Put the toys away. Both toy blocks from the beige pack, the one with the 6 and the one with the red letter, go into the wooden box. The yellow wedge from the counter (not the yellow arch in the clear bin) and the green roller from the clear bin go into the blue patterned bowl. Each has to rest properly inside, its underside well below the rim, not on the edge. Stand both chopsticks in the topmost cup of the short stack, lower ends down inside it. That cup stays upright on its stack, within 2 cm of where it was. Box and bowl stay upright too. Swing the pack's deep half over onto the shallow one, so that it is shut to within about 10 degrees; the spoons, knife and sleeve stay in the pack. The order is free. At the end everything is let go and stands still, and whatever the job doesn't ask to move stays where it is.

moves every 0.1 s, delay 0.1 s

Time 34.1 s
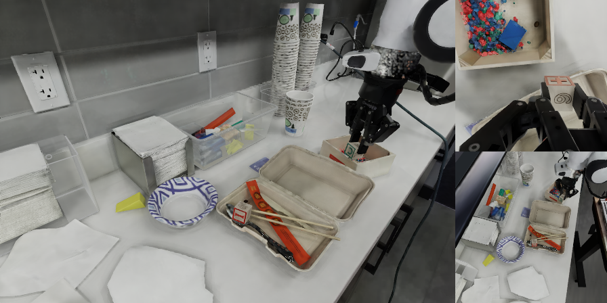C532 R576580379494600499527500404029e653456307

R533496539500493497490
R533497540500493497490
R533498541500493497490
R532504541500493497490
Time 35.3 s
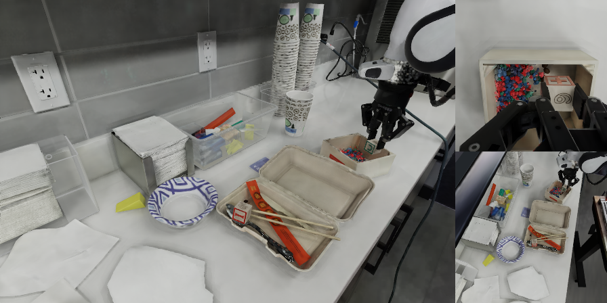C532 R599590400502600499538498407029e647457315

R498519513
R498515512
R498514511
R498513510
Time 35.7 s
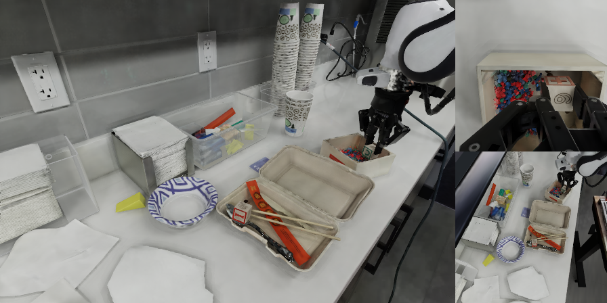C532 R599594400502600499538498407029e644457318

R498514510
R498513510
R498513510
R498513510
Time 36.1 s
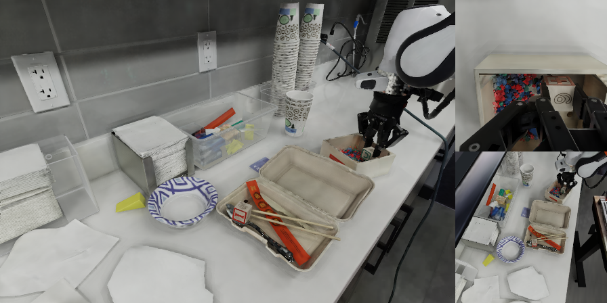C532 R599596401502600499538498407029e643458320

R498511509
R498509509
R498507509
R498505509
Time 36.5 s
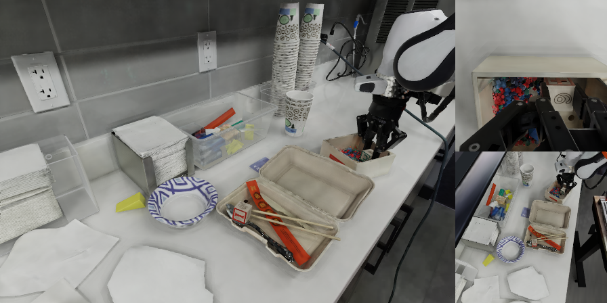C532 R599598401502600499538498407029e641458321

R498505509
R499504508
R499503506
R498502504
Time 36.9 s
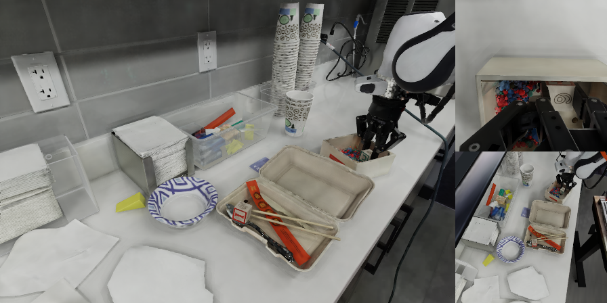C532 R599599402500600500538499408029e641458322

R497500503
R497499502
R499499501
hold
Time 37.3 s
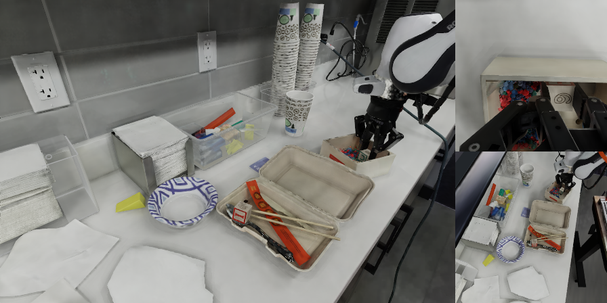C532 R599599403500600500539500408029e640459322

hold
hold
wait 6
R500499499500500500515
R500499499500500500515
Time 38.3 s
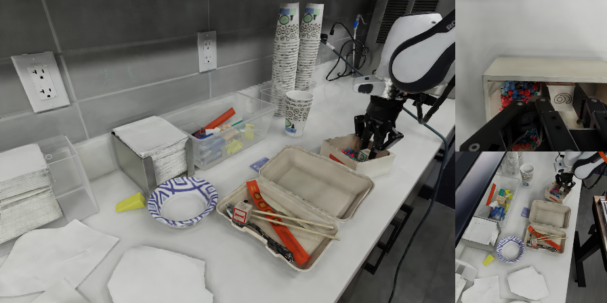C532 R599599403500600500539500408029e639459322

R500499499500500500515
R500499499500500500508
hold
hold
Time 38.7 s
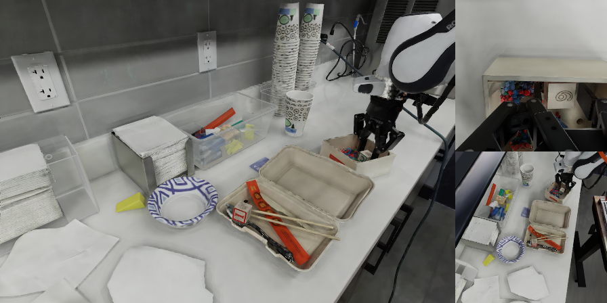C532 R599599403500600500539500408044e640459322

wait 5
R500486499
R500473499
R499460499
R499451500
R493450496501499500500
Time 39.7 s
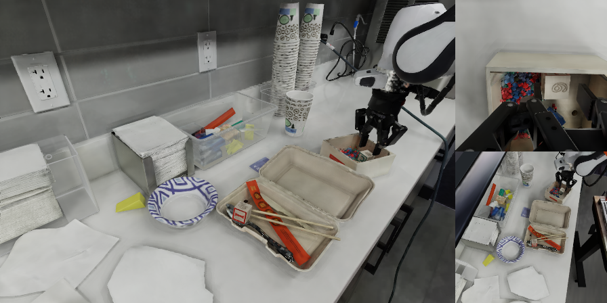C532 R598593403500600499540499408044e643458319

R487453492501497500500
R476465486500495501500
R468476482500494501500
R463488480499493501500
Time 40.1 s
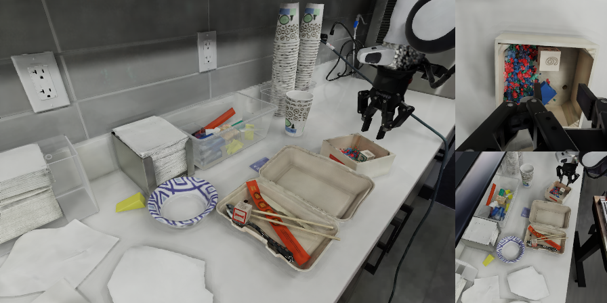C532 R594580400498600498543499410044e650456313

R459495479499492501500
R457499478498492501500
R456500478497492502500
R456501479497492502500
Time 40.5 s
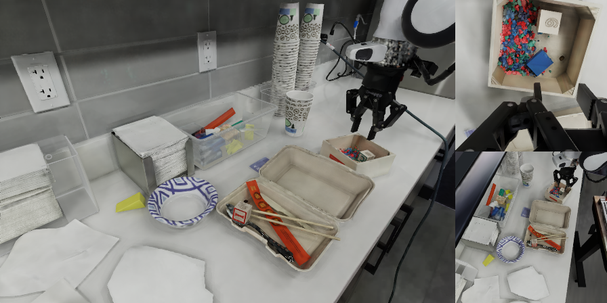C532 R583578392497600497551499414044e650456311

R456502481497491502500
R455503482497490502500
R455504482497490502500
R454505482497490502500
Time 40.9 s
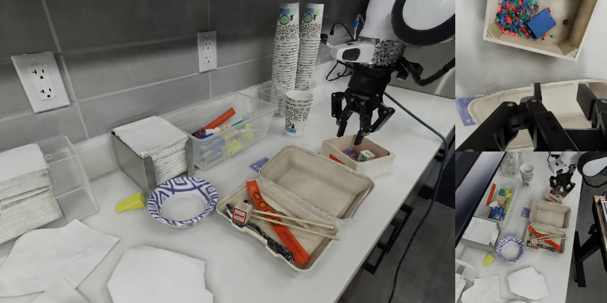C532 R571577384494600494559499419044e648456311

R454505482497490502500
R454505482497489501500
R454505483497489501500
R453506483497489502500
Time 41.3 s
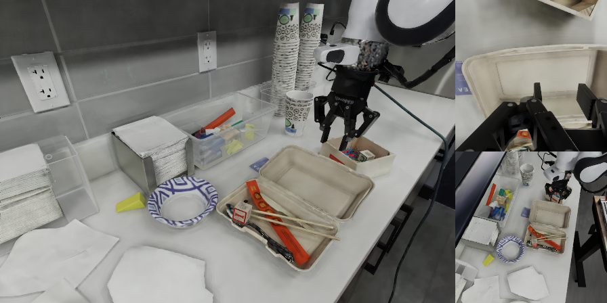C532 R559577377493599492566499425044e644456312

R453506482497490502500
R453507482497490502500
R453507482497490502500
R452507481497490502500
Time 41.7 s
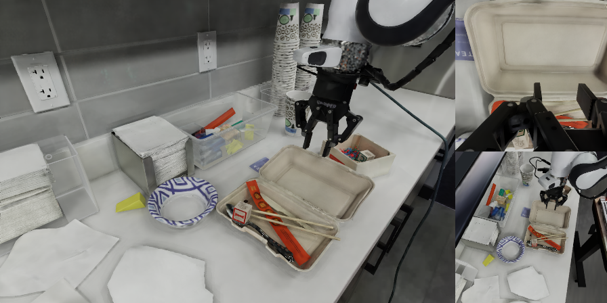C532 R547577370491599489574499432044e638457313

R452507481497489502500
R452507481497489502500
R451507481497490502500
R451508481497490502504
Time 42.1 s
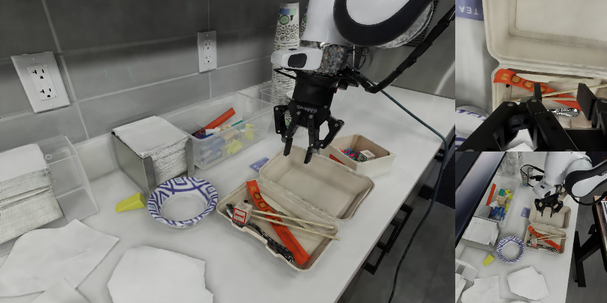C532 R535576362490598486580500440044e632458314

R451508481497490502500
R453510482497490501500
R455512483497491501500
R459517485497492501500
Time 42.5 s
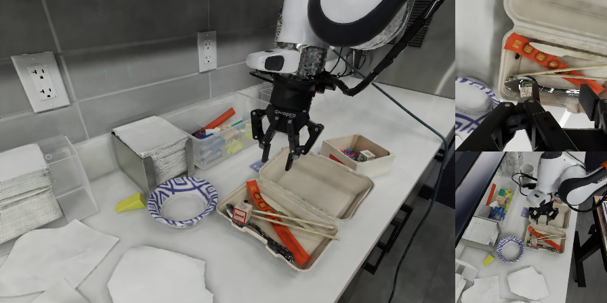C532 R523576355489598483586500448048e625460315

R464520487497493501500
R473520492498495501500
R479521494498497501500
R482521496
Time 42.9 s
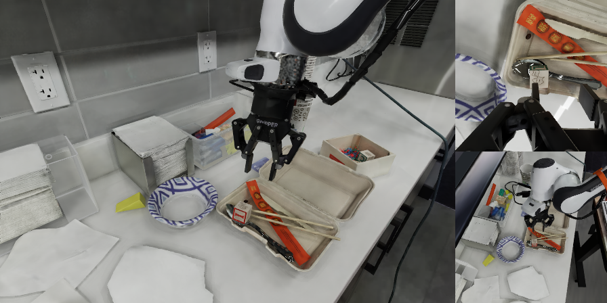C532 R515579351490598480589500454048e619463316

R483520497499498501500
R485517499
R485517500
R486517501
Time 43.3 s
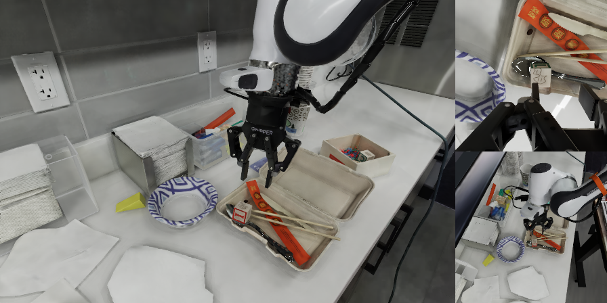C532 R514582349491597479589499455048e616464317

R487518500
R487517501
R488517500
R488518500
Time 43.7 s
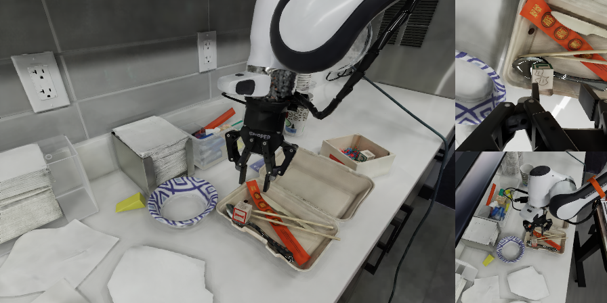C532 R513584348491597479590499456048e615465317

R488516501
R489514502
R490512502
R490510502
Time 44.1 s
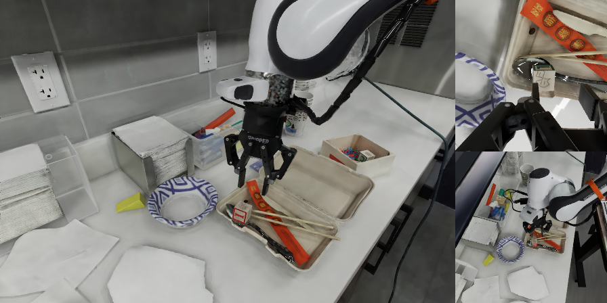C532 R512586348491597479590499456048e614465317

R490510502
R492509502
R494507502
R496504501
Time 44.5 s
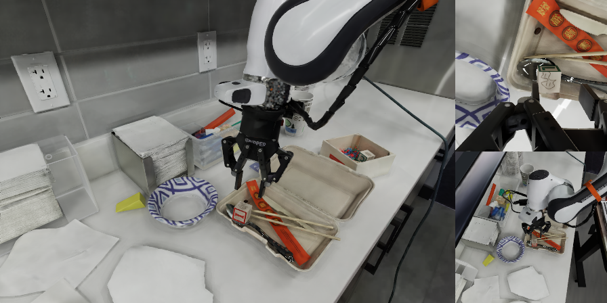C532 R511588348490597479590500456048e612466318

hold
hold
R501497500
R502498500
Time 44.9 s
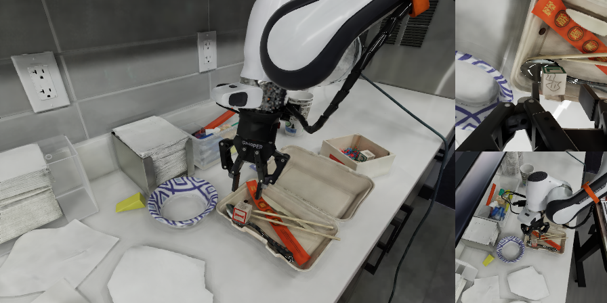C532 R509589348489597479590500456048e611467318

R502498500
R503498500
R503498500
R503498500
R503498500
R503498500
R502498499
R502499499
R502499498
R503500498
R503500499
R503500499
R502500499
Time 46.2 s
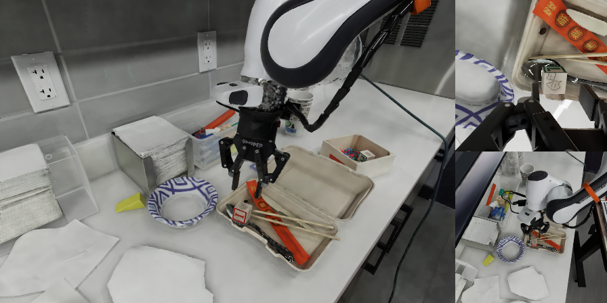C532 R509588349489597479590501455048e611467318

hold
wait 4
R500506499
R499512497501501501500
R498517496
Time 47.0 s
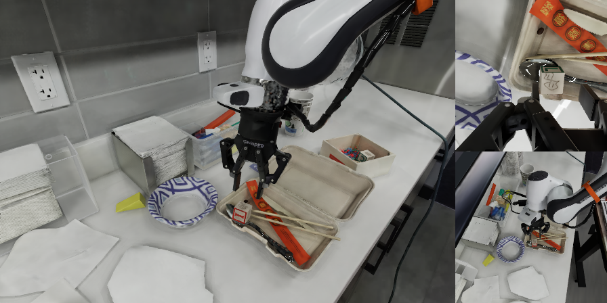C532 R510589348490597479590500456048e612466318

R496520497
R494517499
R492517500501501502500
R491517501501501502500
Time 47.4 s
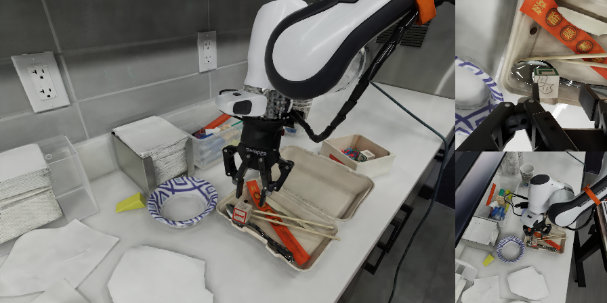C532 R511592346490597479590500456048e611467318

R490517501501501502500
R490517502
R490517502
R490515502
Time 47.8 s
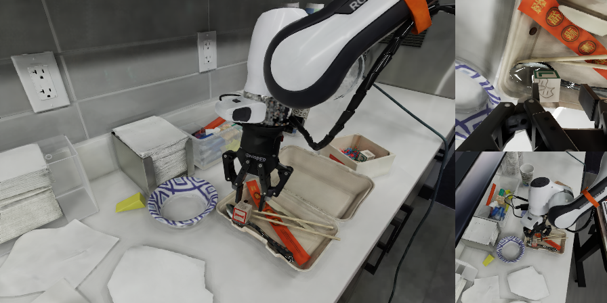C532 R511594346490597479589500455048e610467318

R491515502
R491514502
R492513502
R492513502
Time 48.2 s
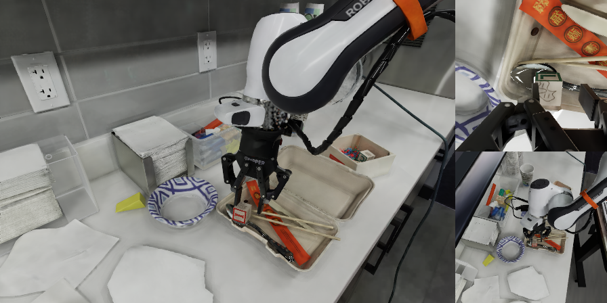C532 R511596345489597479589500455048e609468318

R493513502
R493513502
R493513502
R493513502
R494513502
R497512501
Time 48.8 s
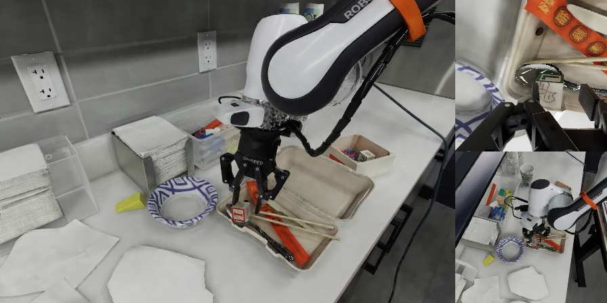C532 R509596346488597480589502455048e608468319

R498509500
R501507499
R498498501
R495490502
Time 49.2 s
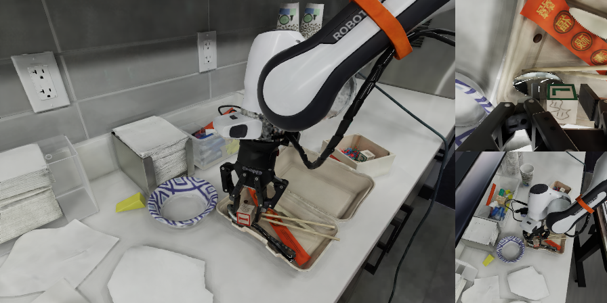C532 R510602345489597479589500455048e606470319

R495486502
R497488501
R501491499
R504494498
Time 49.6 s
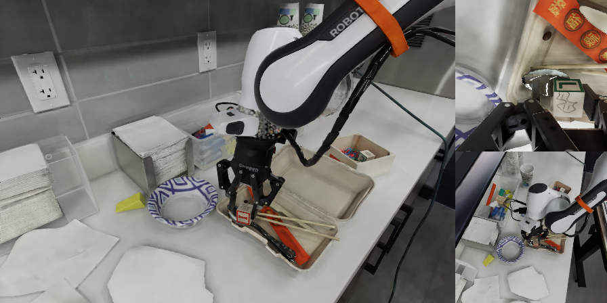C532 R508600346488597480589502455048e606470320

R505497498
R506499498
R506501498
R505501498
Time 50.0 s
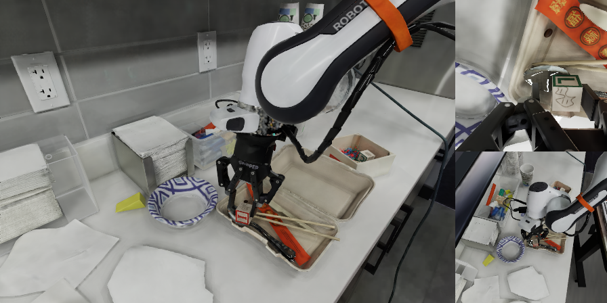C532 R508599346487597480589502455048e606470319

R503501499
hold
hold
hold
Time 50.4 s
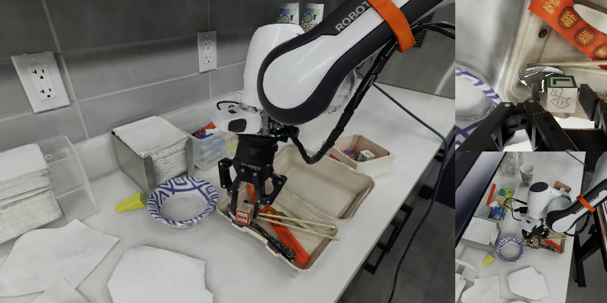C532 R509599346488597480589502455048e607470319

hold
R500500501501500500460
R500500501501500500460
R500500501501500500460
R500500501500500500465
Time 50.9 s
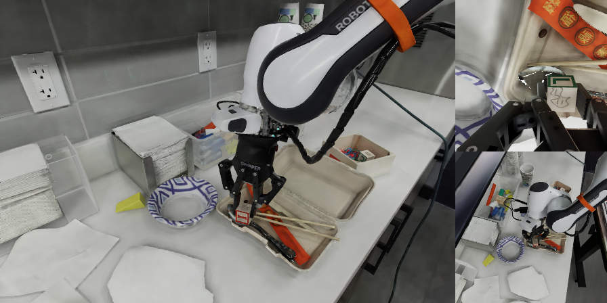C532 R509599346488597480589502455033e607469319

R500500501500501500471
R500500501500501500471
R500500501500500500471
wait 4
R500487501
R501474502
R504461504500501500490
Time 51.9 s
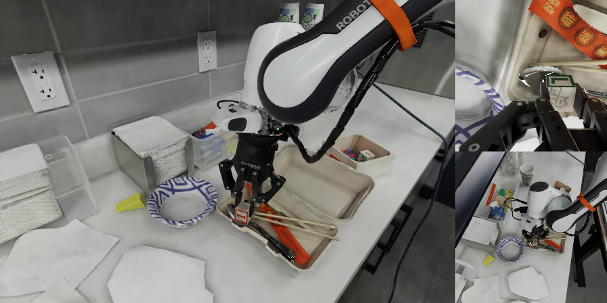C532 R509598346488597480589502455029e608469319

R506452506501502500490
R513453512501507499490
R520457516500511498490
R529471522500517497490
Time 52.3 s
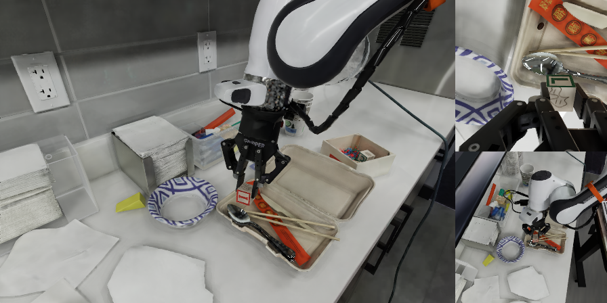C532 R510585348486597480587502451029e614465317

R536483526500521496490
R540493528500525495490
R541498527500526495490
R539500526500527495490
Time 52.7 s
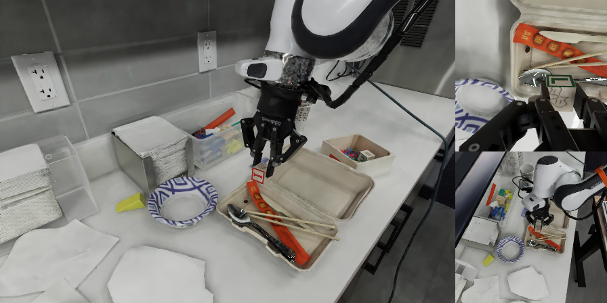C532 R519579355486597482575499434029e622462316

R537500526500527496490
R535500526501527497490
R533499527502528497490
R532499527502528497490
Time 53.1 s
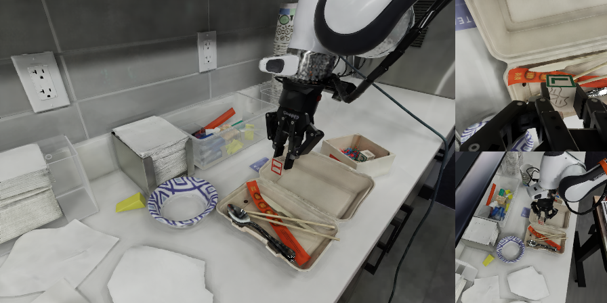C532 R530580363486598484554494416029e628460316

R531499526502528497490
R531499526502528497490
R530499526502527497490
R530498527502527497490
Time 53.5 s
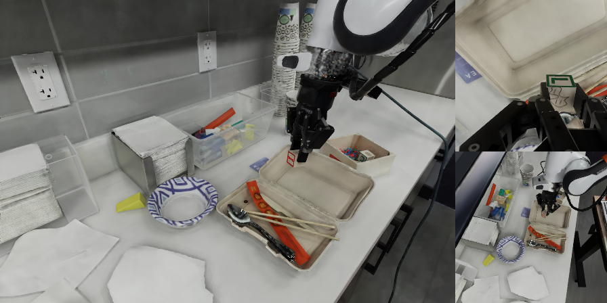C532 R540580370487598488527492404029e633458315

R529498527502528497490
R529498527503528497490
R529498527503528497490
R529498527503527497490
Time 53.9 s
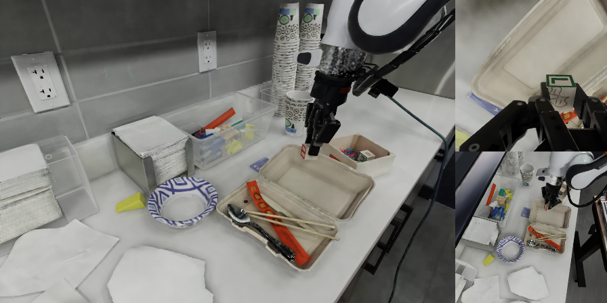C532 R549580377488599491499491400029e637458315

R529498527502527497490
R529498527502528497490
R530499528502528497490
R531499528502528497490
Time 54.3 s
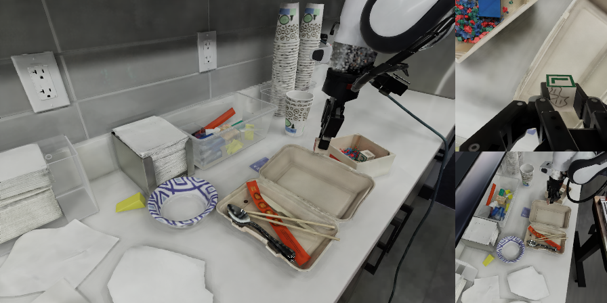C532 R558580384490599494471491405029e640457315

R531498528502527497490
R531498529502527497490
R532498529502527496490
R533498529502528496490
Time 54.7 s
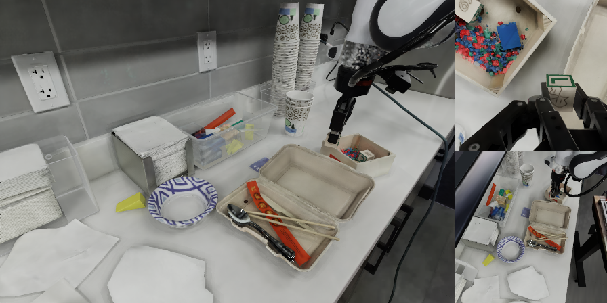C532 R567580391492600496445493417029e642457315

R534498529502528496490
R536498529501528496490
R537497530501527495490
R537502530500526495490
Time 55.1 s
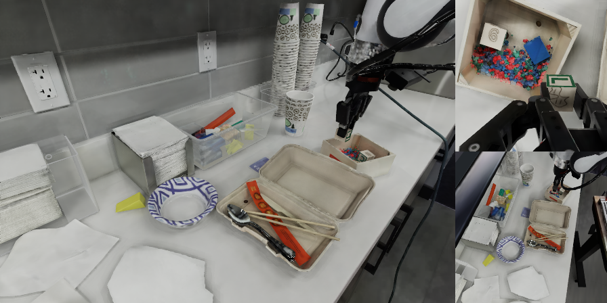C532 R577580399495600499423495436029e643457316

R537507530500525495490
R529517527500520496490
R522528523500515496490
R512536518501509496490
